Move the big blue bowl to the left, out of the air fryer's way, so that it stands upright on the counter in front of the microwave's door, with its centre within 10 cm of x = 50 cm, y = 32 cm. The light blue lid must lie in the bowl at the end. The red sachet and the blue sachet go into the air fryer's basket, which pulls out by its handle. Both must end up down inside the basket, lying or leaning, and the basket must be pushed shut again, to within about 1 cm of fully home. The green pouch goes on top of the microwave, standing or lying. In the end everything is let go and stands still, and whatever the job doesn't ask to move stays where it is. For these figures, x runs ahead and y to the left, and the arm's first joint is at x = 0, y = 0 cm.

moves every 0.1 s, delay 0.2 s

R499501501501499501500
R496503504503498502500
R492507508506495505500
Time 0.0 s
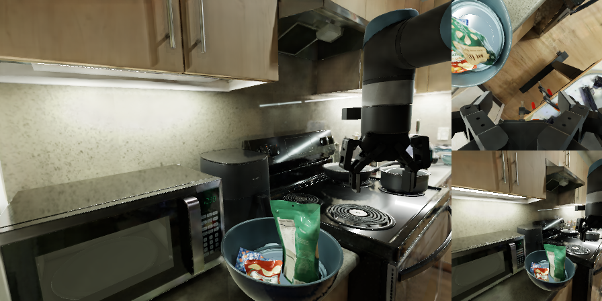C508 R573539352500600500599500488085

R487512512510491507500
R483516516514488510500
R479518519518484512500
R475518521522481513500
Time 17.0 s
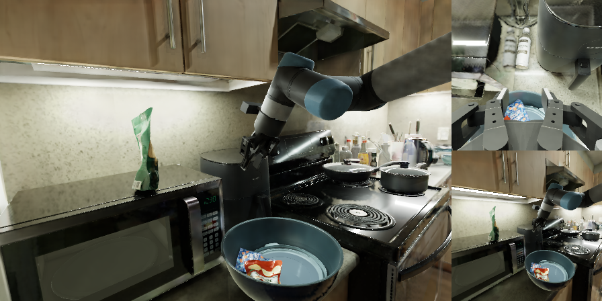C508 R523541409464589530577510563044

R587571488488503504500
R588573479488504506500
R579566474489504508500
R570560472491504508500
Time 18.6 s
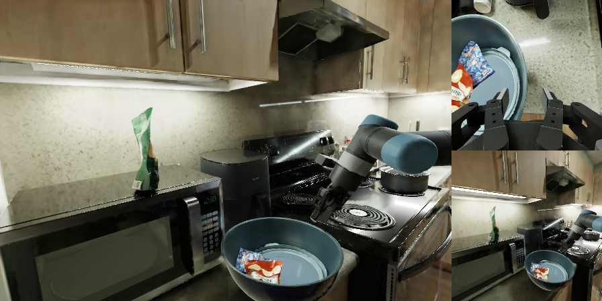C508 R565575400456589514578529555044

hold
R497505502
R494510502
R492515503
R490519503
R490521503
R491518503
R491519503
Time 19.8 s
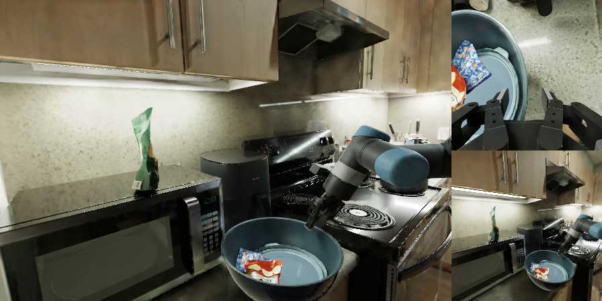C508 R561583401456589515578529555044

R491518503
R494513502
R496508501
R498505500
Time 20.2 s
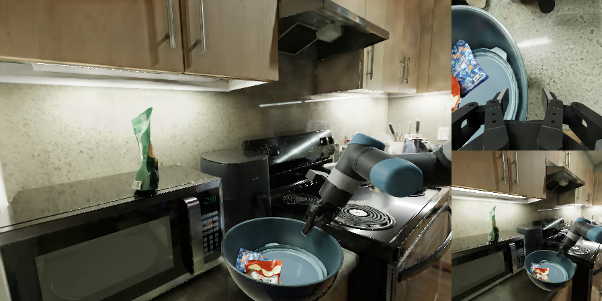C508 R558587402456589515578529555044

R499503500
R499502500500500500460
R500501500500500500460
R500501500500500500460
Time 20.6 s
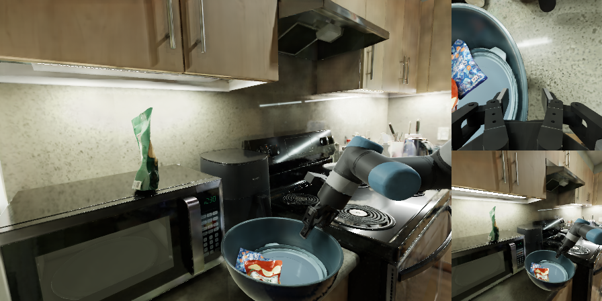C508 R558588402456589514578529555044

hold
R500500500500500500466
R500499500500500500479
R500499500500500500493
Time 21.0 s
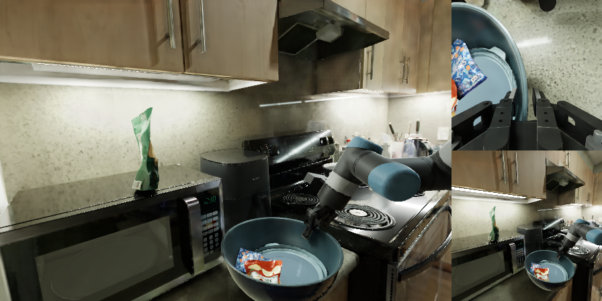C508 R558589402456589514578529555006

R500499500500500500494
R500499500500500500494
R500499500500500500494
hold
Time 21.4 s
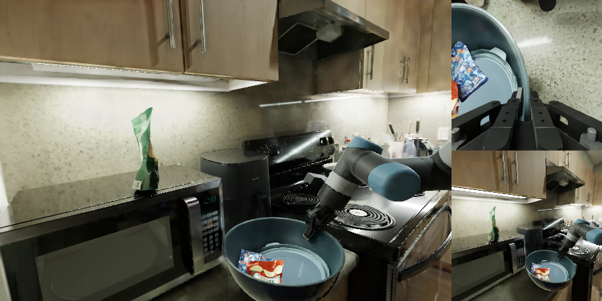C508 R558589402456589514578530555005

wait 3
R507484491
R514468481
R525457467
R532451456
R527462462
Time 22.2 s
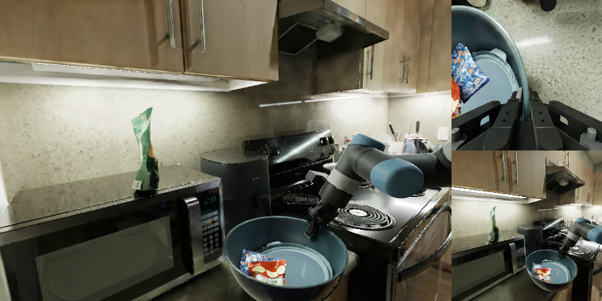C508 R560584399456589514578529555006

R520475472
R511486483
R506494492
R503498496
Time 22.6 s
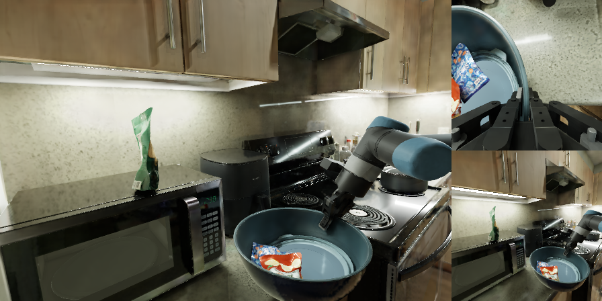C508 R566575391457589514578529555006

R502499498
R501500499
hold
hold
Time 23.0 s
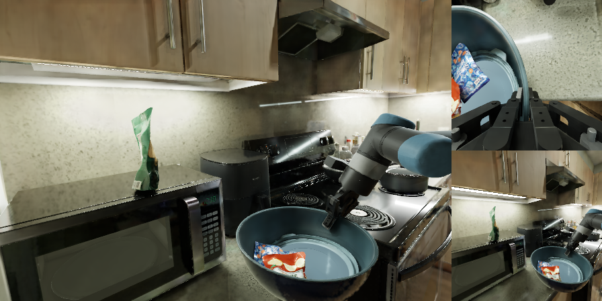C508 R566574390456589514578529555006

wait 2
R494502499
R480505492
R459509481500501499494
R437514466499501498494
R419517451500502498494
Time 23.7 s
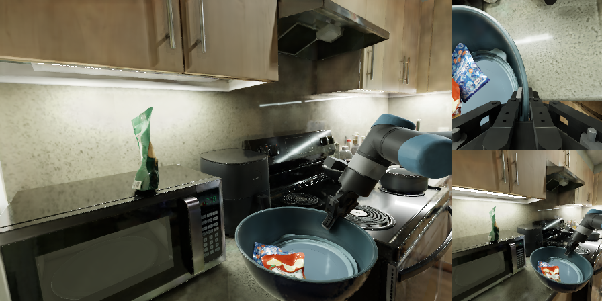C508 R564575389456589515578529555006

R408518437
R406518427500503500494
R411516423500503501494
R424513427500503502494
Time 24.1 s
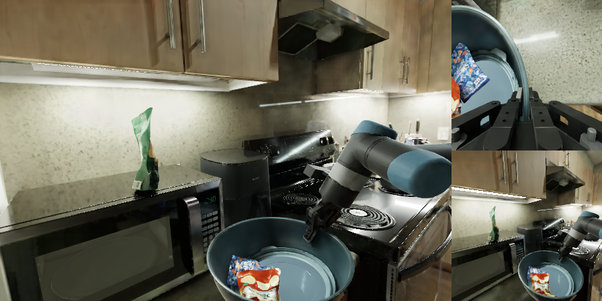C508 R544579377458589515579528554006

R443509440
R463506459
R479504475
R489502487
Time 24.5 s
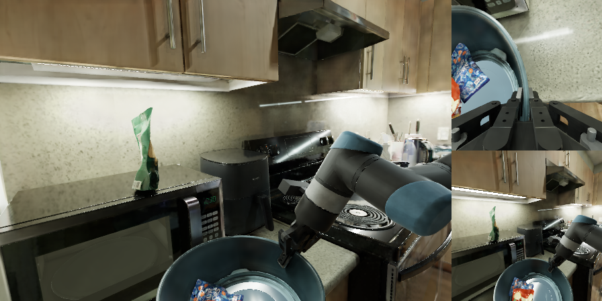C508 R527582361457589516580529552006

R495501494
R498501497
R499501498
hold
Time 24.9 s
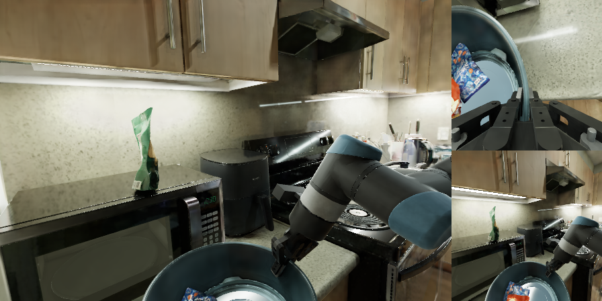C508 R524582358457589516580530552006

hold
hold
R494501500
R488502500
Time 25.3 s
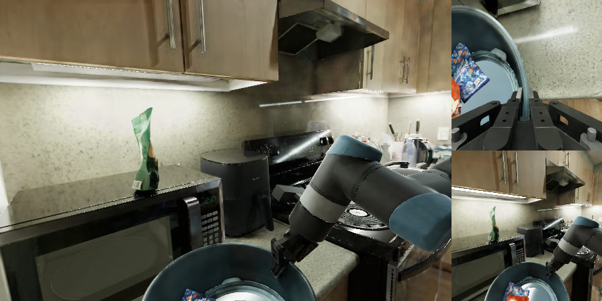C508 R524582357457589516580530552006

R483502499
R479502499
R477502499
R475502499
R477501500
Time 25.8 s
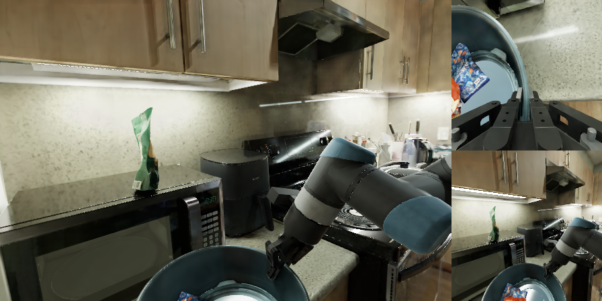C508 R520583357457589516580530552006

R477501500
R477501499
R477501499
R476501498
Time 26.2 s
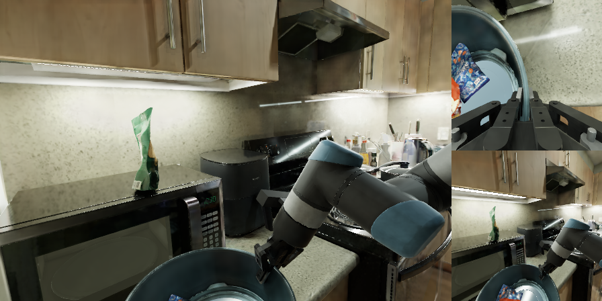C508 R515584356457589516580530552006

R475501498
R475501498
R477501498
R478502498
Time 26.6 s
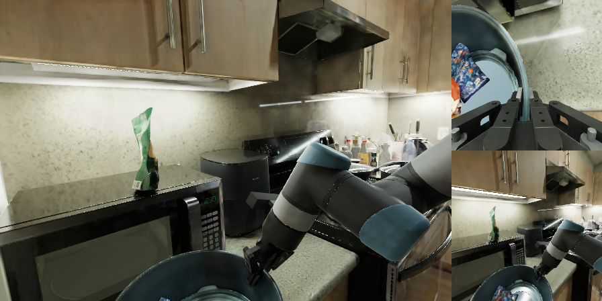C508 R509585355457589516580530552006

R478504498
R477506498
R477507498
R477508498
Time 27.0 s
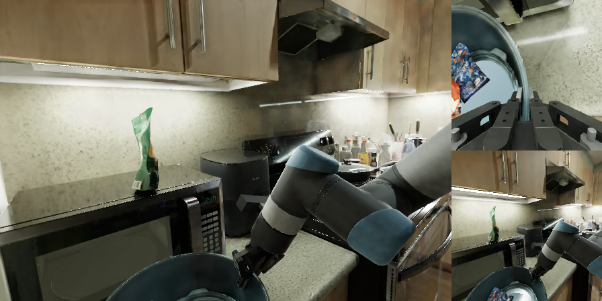C508 R504586354457589516580530552006

R478507499
R484505500
R489502500
R493501501501500500540
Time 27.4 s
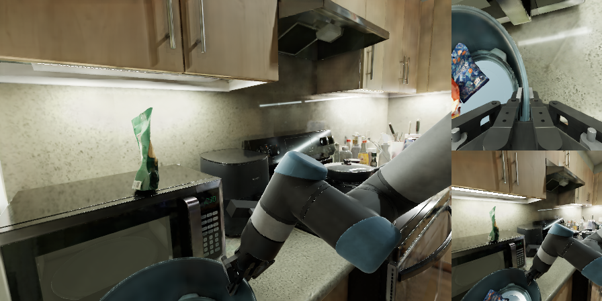C508 R499588354457589516580530552005

R496500501501500500540
R498500501501500500540
R499500501500500500540
R500500501500500500533
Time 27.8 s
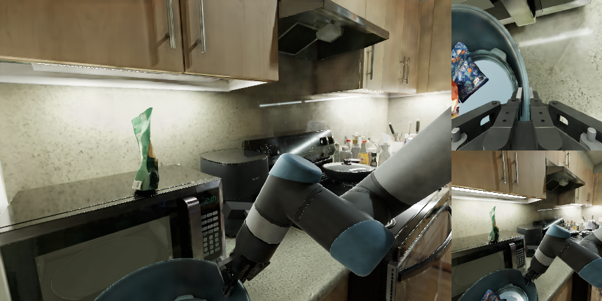C508 R497589354457589517580529552013

R500499501500500500519
R500499501500500500505
hold
hold
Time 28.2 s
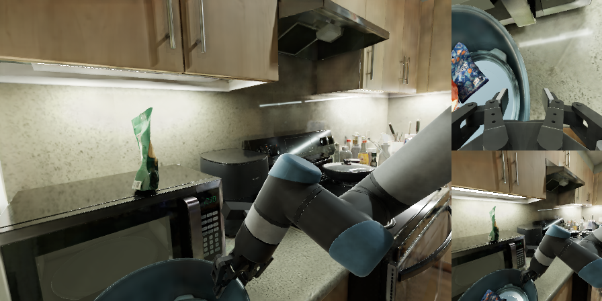C508 R497589354457589517580529552046

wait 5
R508481498
R515463496
R522451509507500501539
R527446522512500501539
R522458522512500501539
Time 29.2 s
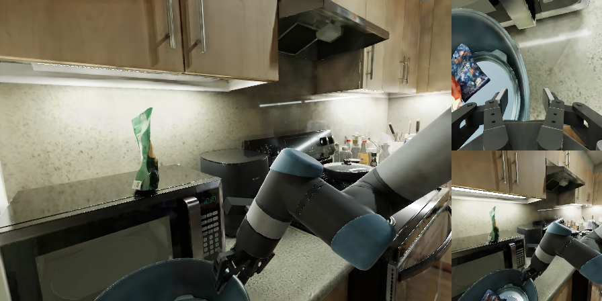C508 R499583354457588517580529552046

R516472518509500501539
R510485510506500500529
R505493505503500500515
R503497502
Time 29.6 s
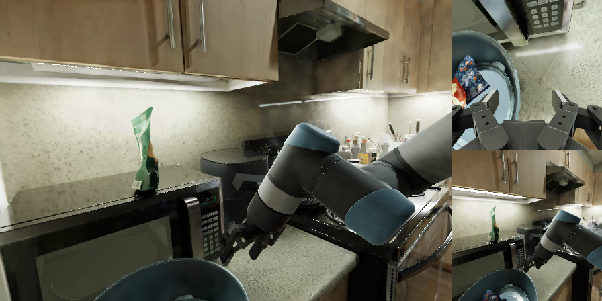C508 R504573359456586525580525555083

hold
hold
hold
hold
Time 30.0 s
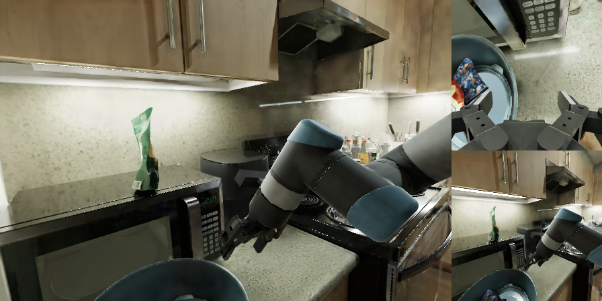C508 R505572360456586526580524555085

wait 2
R500502509501500501500
R503504535504499502500
R511508572509499504500
R524513613515499505500
R522511600513499505500
R539516624518499505500
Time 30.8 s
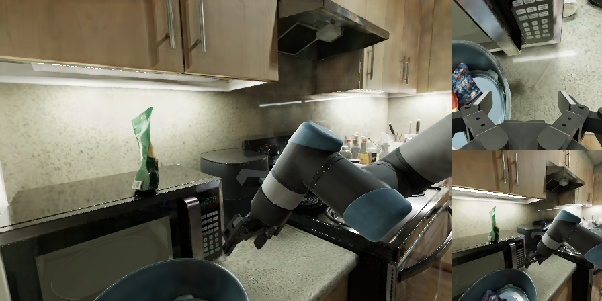C508 R506574370454584530579523557085

R558521639522500504500
R551518613519500503500
R569521622522500501500
R554516587516500500500
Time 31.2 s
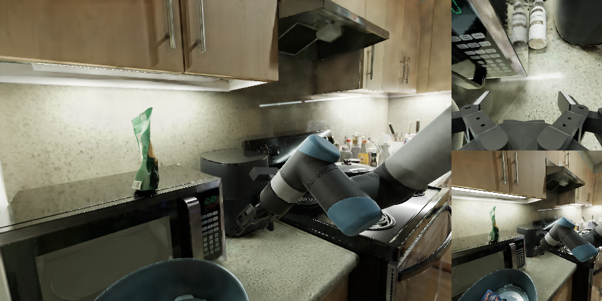C508 R516578400451576542578517560085

R566519590518500499500
R569519584518501498500
R563518571516501498500
R547513551511501498500
